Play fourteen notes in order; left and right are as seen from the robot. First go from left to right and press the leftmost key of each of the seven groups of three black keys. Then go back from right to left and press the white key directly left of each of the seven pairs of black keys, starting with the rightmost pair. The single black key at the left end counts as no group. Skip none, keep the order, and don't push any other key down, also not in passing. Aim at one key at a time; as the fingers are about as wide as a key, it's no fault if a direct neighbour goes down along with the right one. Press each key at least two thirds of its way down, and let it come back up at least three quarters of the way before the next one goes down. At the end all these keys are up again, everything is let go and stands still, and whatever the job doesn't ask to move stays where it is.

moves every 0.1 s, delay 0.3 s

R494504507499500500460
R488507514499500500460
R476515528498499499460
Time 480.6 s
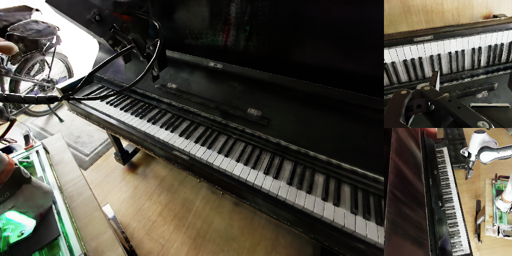C544 R469557353491597524422478558087e373464282

R467521540498499498460
R456528553497499498460
R449533559497500498460
R445537562497500498460
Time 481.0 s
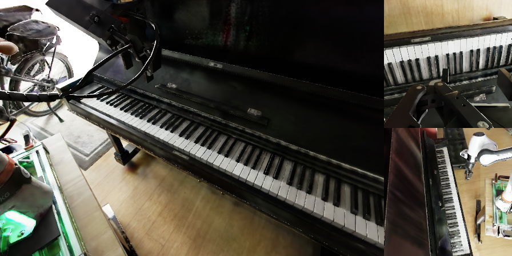C544 R467558355490597523421479558065e373464282

R445539562496500498465
R446541562496500498474
R448543562496500499485
R449545562496500499494
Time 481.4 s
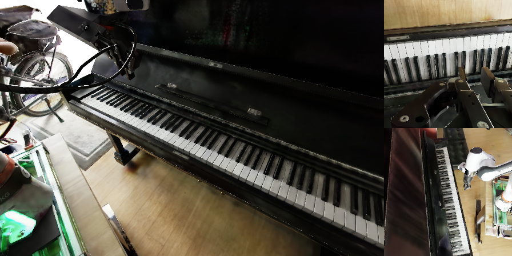C544 R451569374493598518419484556021e374463285

R450547561496500499500
R451549561496500500500
R451549563496500500500
R453551565495500500500
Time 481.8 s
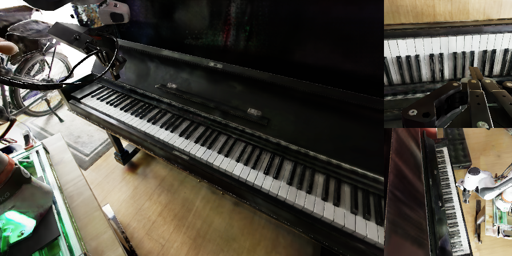C544 R434581391496599513417489555001e379461295

R454553566495500500500
R456557565494499499500
R456561565494499500500
R460560560495500500500
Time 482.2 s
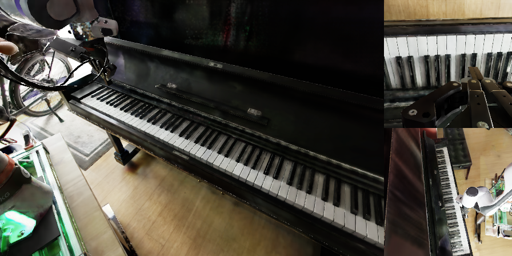C544 R418595407498600509416493554001e387461312

R464559557495500500500
R471552548496500500500
R477546542497500499500
R486535532
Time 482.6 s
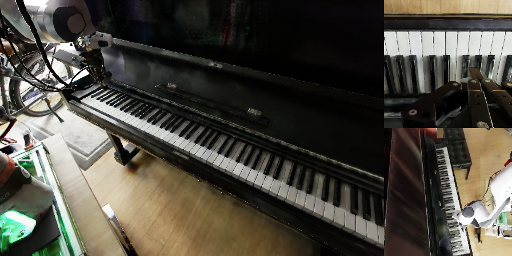C544 R404611422499600504415497552001e395467334

R492526525
R498516517
R501508512
R503503508
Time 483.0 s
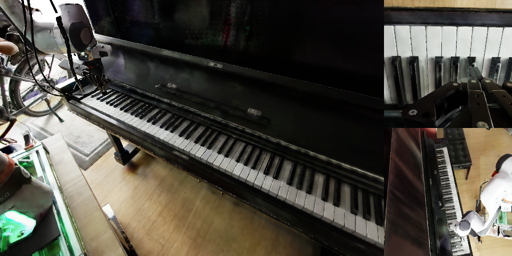C544 R396623432498600501414498551001e399475349

R503500506
R503500505
R501501503
R500501502
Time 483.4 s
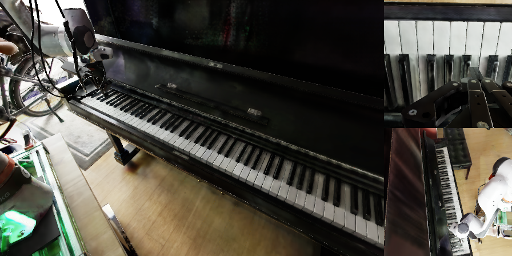C544 R395626434498600500414498551001e400478353

R500501500
hold
hold
hold
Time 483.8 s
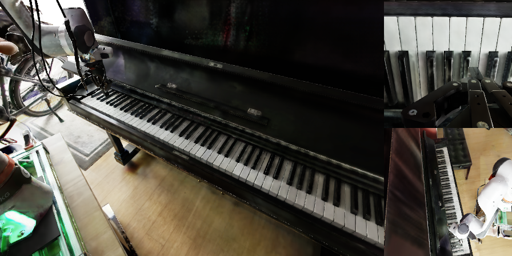C544 R395626436500600501415499552001e399478353

hold
R503506502
R507512505
R506515505
R504517504
R501516504
R499514504
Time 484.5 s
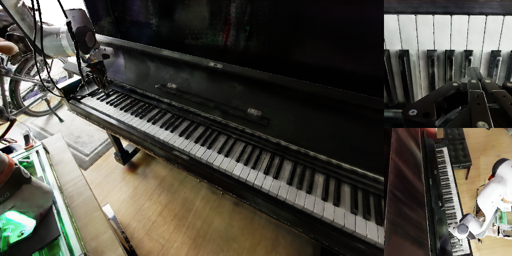C544 R397628436500600500415500552001e400479354

R498511504
R498509504
R499507503
R499507503
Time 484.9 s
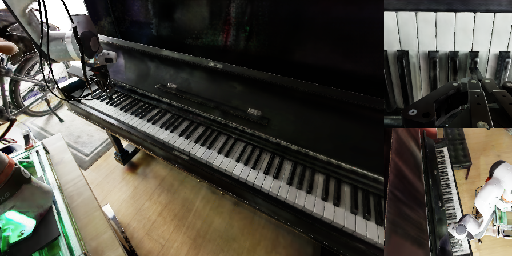C544 R398632436500600499415501552001e401482357

R499506503
R499506503
R499505502
R499504502
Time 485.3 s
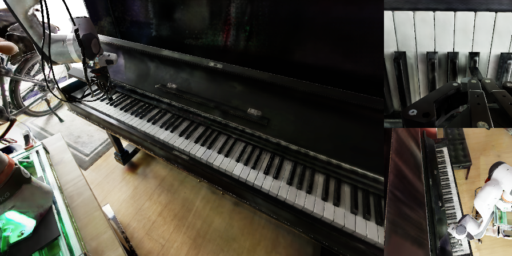C544 R397634436500600499414501552001e401483358

R499504502
R499503502
R499503502
R499503501
R499504500
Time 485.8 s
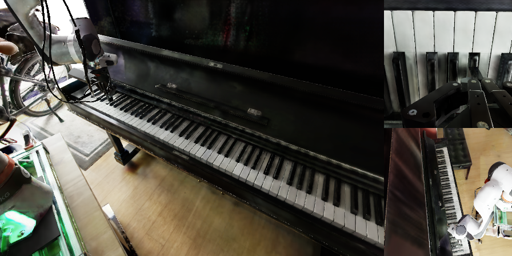C544 R397634436500600499415501552001e401483359

R499504500
R499504499
R499504499
R500489498
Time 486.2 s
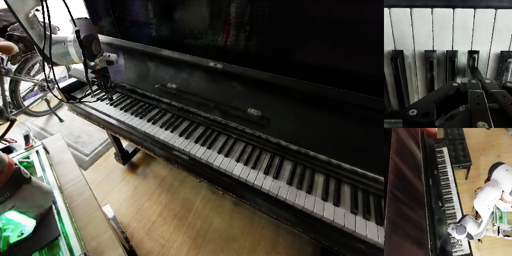C544 R397634437500600500415500552001e401483359

R501475497
R522471484
R542469469
R563474450
R575480438497500501500
R574488436
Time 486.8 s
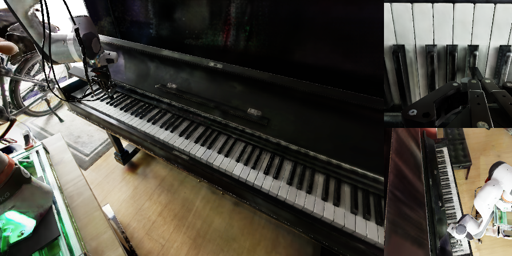C544 R398633438501600502415500552001e401483358

R567493440
R544499456
R524502470
R506503483
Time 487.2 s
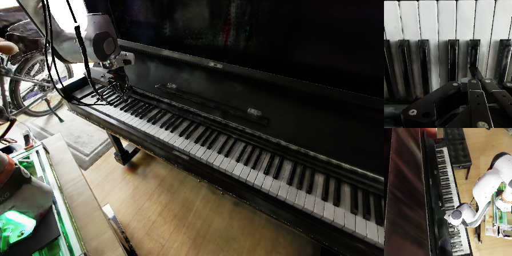C544 R420630426502600500415502553001e407478350

R496503491501498502500
R494503495
R496504496
R496503496
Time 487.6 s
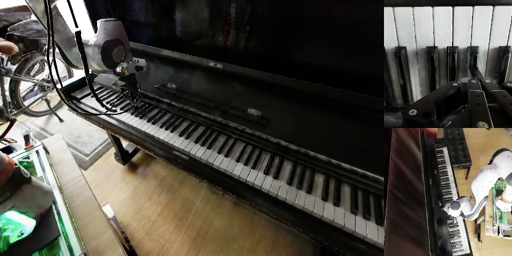C544 R433632416502600499416502554001e412478347

R497503496
R498502496
R498501496
R498501496
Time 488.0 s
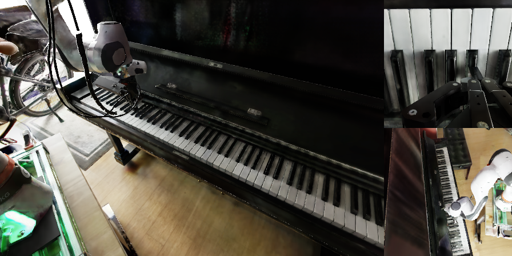C544 R433634416501600499415501553001e412478348

R498501496
R498501496
R498501496
R498501496
R498500496
R498501496
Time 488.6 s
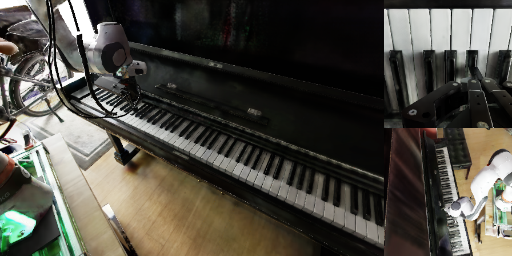C544 R433634416501600499415501553001e412479348

R498501496
R499488495
R500475495
R522471482
R542469468
R563474451
R575481441
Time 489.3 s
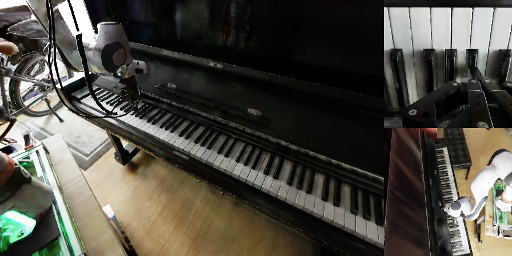C544 R433633416501600500415501552001e413478347

R573489441
R566495446
R543500462
R523505478
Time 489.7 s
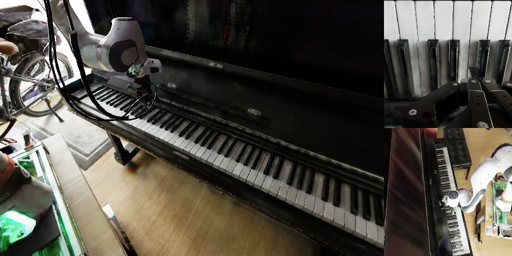C544 R449629408502600501415501553001e415476342

R507507493
R500508501
R499507504
R500505505
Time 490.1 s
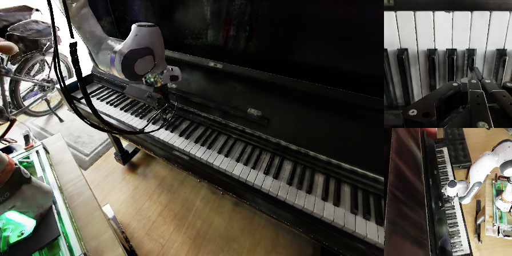C544 R468630394502600499415502553001e421476337

R501503504
R501502504
R501501504
R501501504
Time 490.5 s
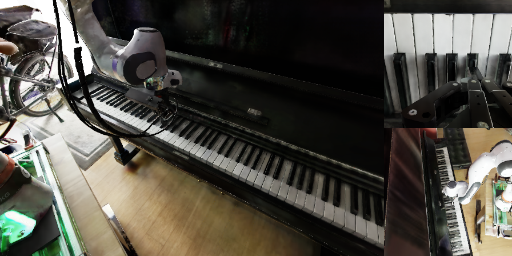C544 R468633393501600499415501553001e423478338

R501500503
R501500503
R501500503
R501500503
R501500503
R501500503
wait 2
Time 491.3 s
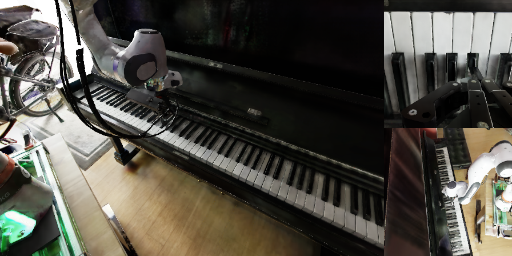C544 R468634393501600499415501552001e424478339

hold
hold
R499487499
R500475499
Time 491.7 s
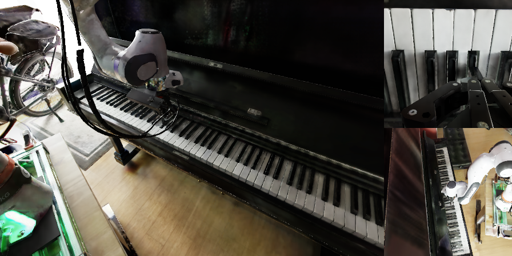C544 R468634394500600500415501552001e424479339

R521471485
R542469469
R563474453
R575481444
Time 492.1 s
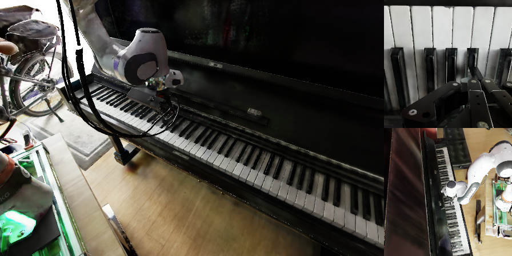C544 R469633395500600501415500552001e424478338

R575491444
R570499450
R548507467
R530513481
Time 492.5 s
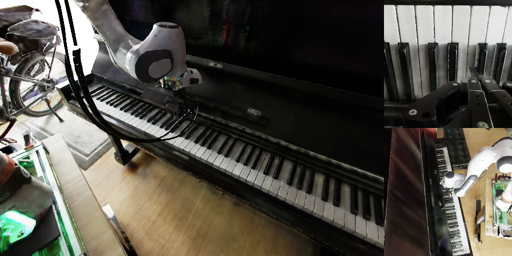C544 R484628386501600501415500552001e426477333

R513513493
R504511499
R502507500
R502503500
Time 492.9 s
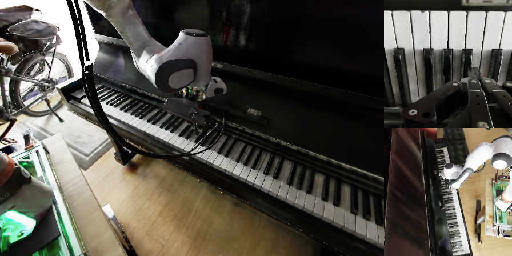C544 R503630373501600501415501552001e434481330

R501501500
R501501499
R501500499
R501500499
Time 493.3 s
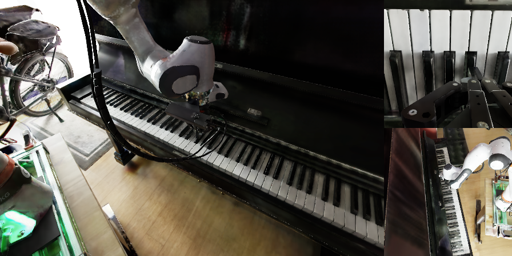C544 R503634373500600500415500552001e437483331

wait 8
R502487499
R503474498
R524470484
R542469470
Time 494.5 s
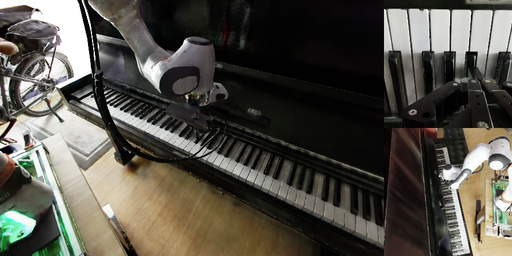C544 R503634373500600500415500552001e437484331

R560476455
R572484447
R573495448
R571506454
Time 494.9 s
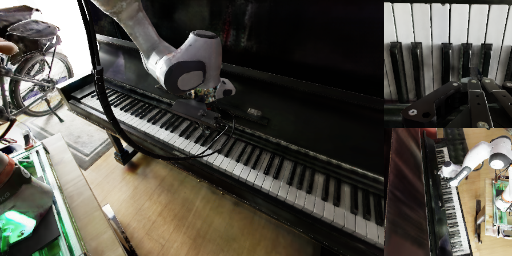C544 R511629369502600500414502552001e437483329

R551514471500500503500
R533518486500500503500
R515517498501500503500
R505513503501500503500
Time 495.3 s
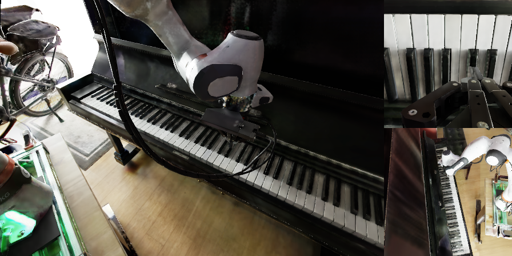C544 R531625354503600499415503552001e443486324

R501507504501500503500
R500503503
R500502503
R499502503
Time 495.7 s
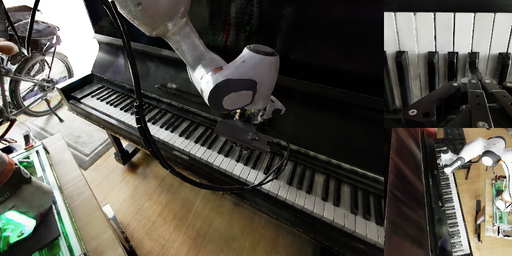C544 R539632350502600499415502552001e450494323

R499501503
R498501503
R498500503
R498500503
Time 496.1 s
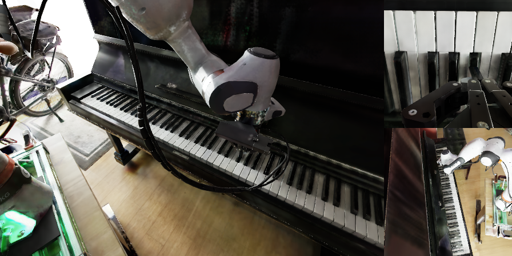C544 R539634350502600499415502552001e450495324

R498500503
R498500503
R498500502
R498500501
R498500500
hold
